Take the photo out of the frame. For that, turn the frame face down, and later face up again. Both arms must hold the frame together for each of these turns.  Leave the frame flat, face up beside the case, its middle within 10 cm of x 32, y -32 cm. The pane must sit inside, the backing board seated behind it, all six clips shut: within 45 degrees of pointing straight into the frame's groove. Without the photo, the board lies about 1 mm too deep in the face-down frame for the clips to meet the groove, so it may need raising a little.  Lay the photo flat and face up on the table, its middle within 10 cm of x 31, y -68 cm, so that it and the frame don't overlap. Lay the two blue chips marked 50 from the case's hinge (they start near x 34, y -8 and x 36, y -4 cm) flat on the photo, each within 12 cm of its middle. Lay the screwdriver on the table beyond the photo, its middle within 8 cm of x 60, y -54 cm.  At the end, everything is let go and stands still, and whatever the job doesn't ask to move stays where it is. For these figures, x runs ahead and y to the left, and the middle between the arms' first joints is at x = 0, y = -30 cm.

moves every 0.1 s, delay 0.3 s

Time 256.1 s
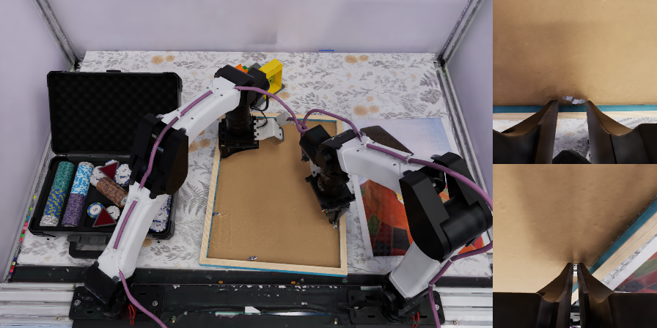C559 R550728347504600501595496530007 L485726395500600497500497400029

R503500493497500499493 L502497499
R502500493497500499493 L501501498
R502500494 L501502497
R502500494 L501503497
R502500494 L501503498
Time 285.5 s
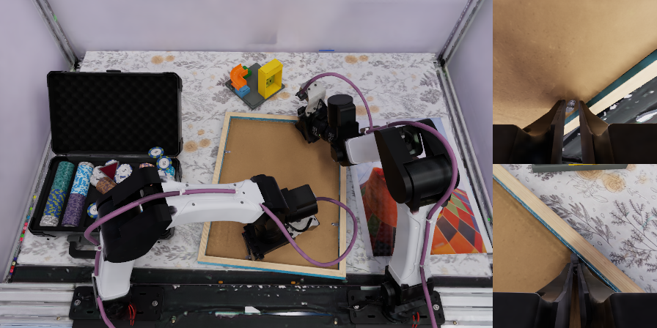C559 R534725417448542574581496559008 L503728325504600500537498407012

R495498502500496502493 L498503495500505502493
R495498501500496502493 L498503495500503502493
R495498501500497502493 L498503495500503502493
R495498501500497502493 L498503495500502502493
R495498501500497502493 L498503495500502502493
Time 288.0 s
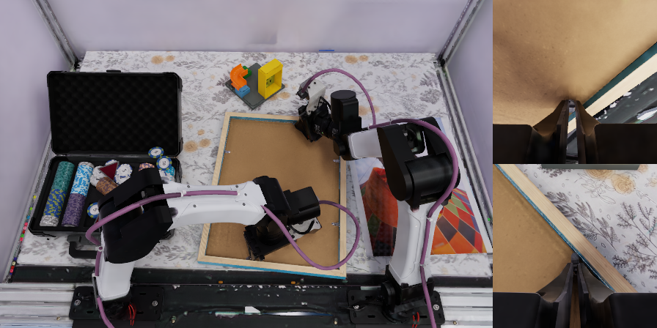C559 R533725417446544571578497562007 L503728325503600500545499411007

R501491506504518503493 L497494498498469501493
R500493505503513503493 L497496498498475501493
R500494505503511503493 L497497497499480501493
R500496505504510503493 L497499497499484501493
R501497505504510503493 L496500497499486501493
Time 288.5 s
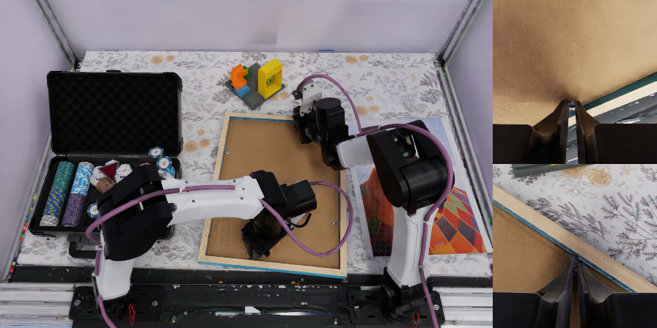C559 R534725418464544582591495542007 L503728325502600499570498429007

R501499505504509503493 L496502497499487501493
R501500505503509503493 L496503497499488501493
R501499505503514503493 L496504497499488501493
R501499504503520503493 L496505497499488501493
R503499505503525503493 L495503498499482501493
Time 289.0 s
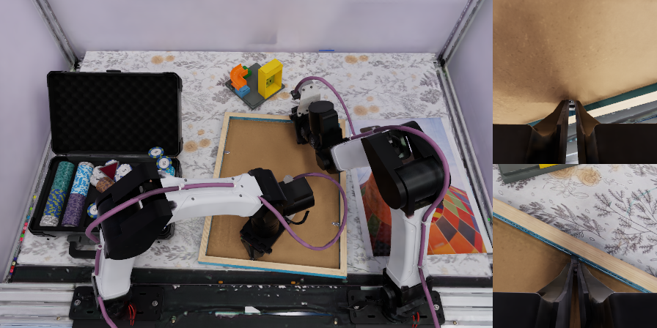C559 R533725418473542586594493533007 L503728325502600499579498438007

R505500505503528504493 L495502498499477501493
R505501505502521504493 L494501498498472501493
R504501505501513504493 L494501498498470502493
R501501504500506504493 L494501498499476502493
R500501504500503504493 L495501497499484502493
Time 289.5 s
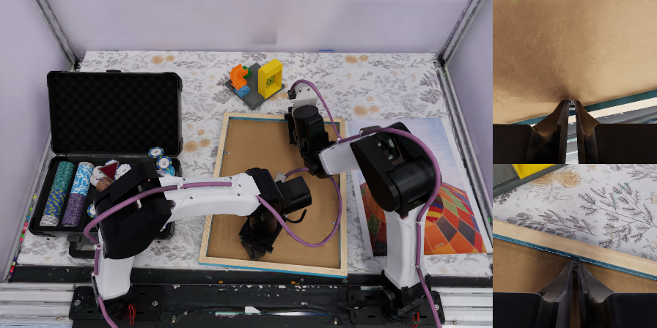C559 R534724418496539592599491508007 L503729325502600499588497452007

R500501504500502504493 L495501497500490502493
R500501504500502504493 L496501497500493502493
R500501504500501504493 L496501497500494502493
R500501504500501504493 L496501497500495502493
R500501504499501504493 L496501497500495502493
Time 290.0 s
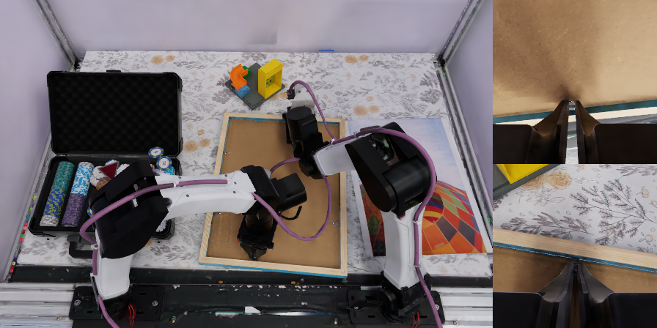C559 R534724418499539592600492504007 L502729325502600498594497467007

R500501504500501504493 L495501497500496502493
R500501504500501504493 L495501497500496502493
R500501504500501504493 L496501497500496502493
R500501504500501504493 L495501497500496502493
R500501504500501504493 L495501497500496502493
R500501504500501504493 L495501497500496502493
R493500505499499504493 L496500496500494502493
R487500506499497504493 L496500495500492502493
R482500507500495504493 L497500495500491501493
R479500507500494504493 L497500494500491502493
R477500507500493504493 L496500494500491502493
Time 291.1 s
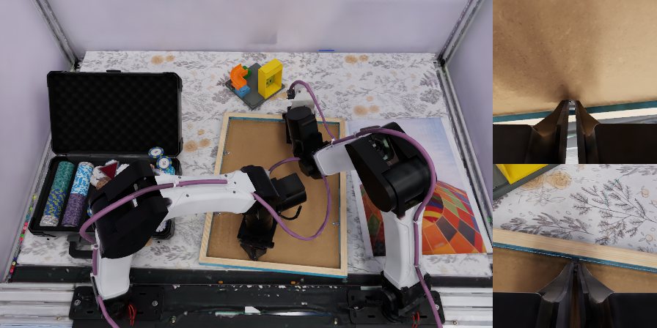C559 R534724418500539592600492504007 L503729325502600498595497469007

R479500507500493505493 L495500495500493502493
R478500506500492505493 L494500495500494502493
R477500506500492505493 L493500494500494503493
R474499506500491505493 L493500494500494503493
R474500506500490505493 L493500494500494503493
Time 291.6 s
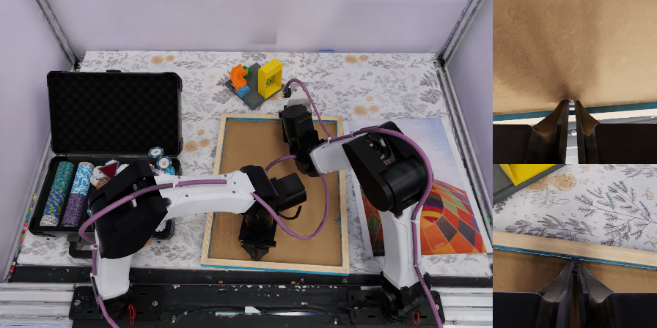C559 R532724419500539592599491504007 L503729325503600498597496476007

R475500506500490505493 L493500493500495503493
R477499505501491505493 L492500493499496503493
R478500505501491505493 L491500493499497503493
R479499504501491506493 L491500493499498503493
R479499504501491506493 L491500493499498503493
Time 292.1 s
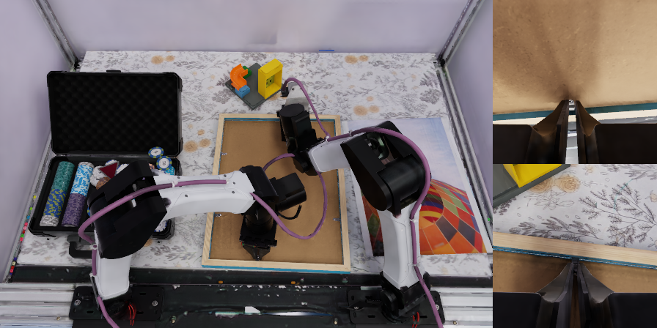C559 R531725419500540592599490505007 L504729325504600499598496480007

R479499504501491506494 L491500493499498503493
R479499504501491506493 L491500493499498503493
R479499504501491506493 L491500493499498504493
R479499504501491506493 L491500493499498504493
R479499504501491506494 L491500493499498504493
R479499504501491506494 L492500493499498503493
R479499504501491506494 L492500493499498503493
R479499504501491506494 L492500493499498503493
R479499504501491506493 L492500493499499503493
R500500500500500500494 L500500500500500500493
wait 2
R498501500
R497501500
R497501500
R497500499
R497501500
R497501500
R497501500
R497500500
R497500500
R497501500
R497501499
R497500499
R497501500
R497501499
R497500500
R496501499
R497501499
R497501499
R497501500
R497499499500499501514 L500498501500500500514
R497497498500498501510 L500497501500500500509
R497498498500499501509 L500497501500500500507
R494498498499497501500 L502497501
R494495490499497501500 L502485501
R495492483499497501500 L502474502
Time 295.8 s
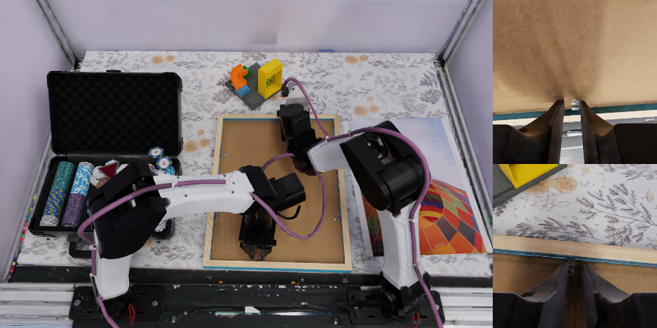C559 R532724419502539592599489503017 L504729325503600499598496481016

R495492484499497501500 L503465502
R493491488500497502500 L504459502
R490476496502497504500 L503466496501500497514
R489467498502496504500 L503471492502500497514
R489464498502496504500 L503476491502500496510
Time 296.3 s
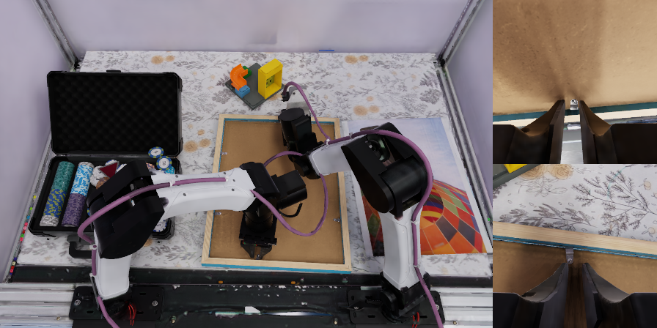C559 R533726416503542591599487502017 L504725325502600498598498481015

R487458501504496506500 L506477493502500495500
R485455505507496507500 L506479496503500494500
R483451509509496508500 L506480499503500494500
R481448512510496509500 L506480499503500494500
R480447514511496510500 L506481499502500495500
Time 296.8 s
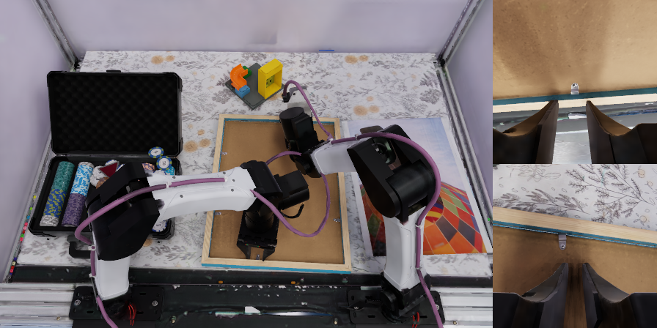C559 R535726412506549587598482504017 L503723323499600497598500481029

R479447512513496511514 L506482499502500495500
R478447511514496512514 L506483499502500495500
R476447509515496512510 L506487500502500496500
R474449508515495513500 L505492501
R474449510516495514500 L504497502
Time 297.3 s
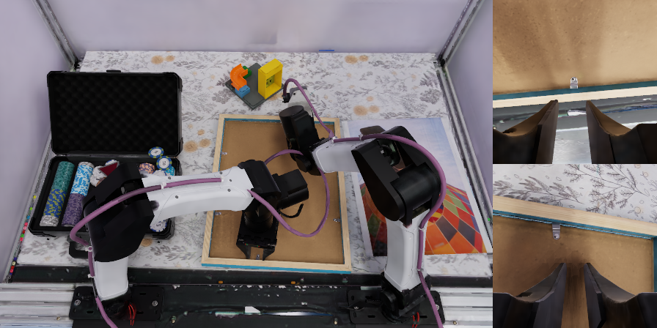C559 R537725410508552585598479503030 L503720323502600498598498481029

R474449513516495514500 L502501501
R474449515516495514500 L500502501
R474449516516496514500 L500502501
R474449516516496514500 L500502501
R474449516516496514500 L500502501
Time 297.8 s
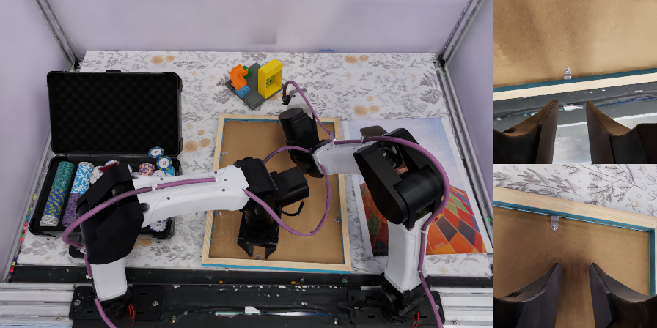C559 R537725408508553585598478504030 L504717323505600499598495481029

R476450517516496514500 L500502501
R479453518515497514500
R484460518514498512500
R487469517512499510500
R490476516510500508500
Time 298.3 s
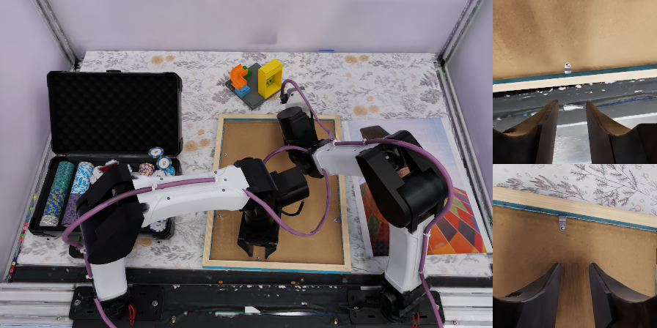C559 R534721408504550586598482506030 L504717323505600499598495481029

R493480514509500506500
R495483512508500504500
R497487509506501503500
R499492506503501501500
R501496503
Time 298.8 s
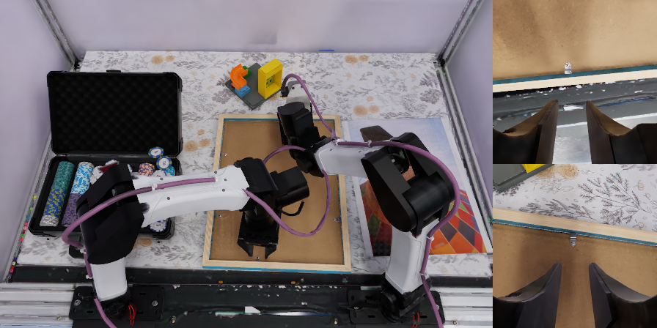C559 R531715411499544590599489507030 L504717323505600499598495481029

R502500501
R503503499
R503504499
R503504499
R503504499
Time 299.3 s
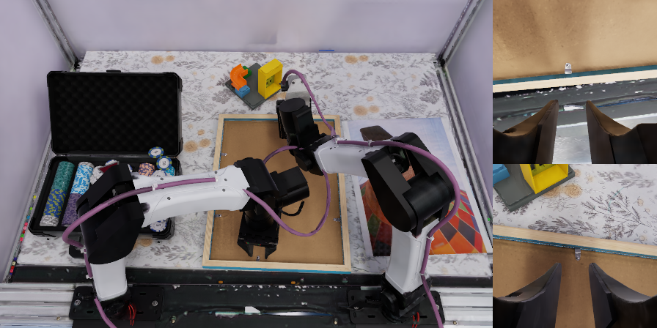C559 R529712413498540592599491506030 L504717323504600499598495481029

R503504498
R503504498
R503504498
R502504499
R502503499
R501503499
R500502499
hold
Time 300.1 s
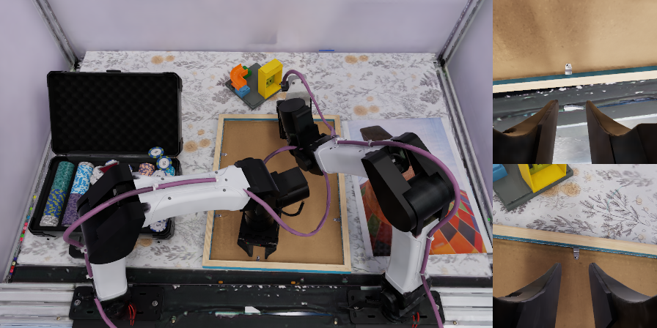C559 R530712412499541591599490506030 L504718323504600499598496481029

hold
L489492501
L477484503
L467476504498496496500
L458469505496493492500
L457466505494490487500
L460467503493489484500
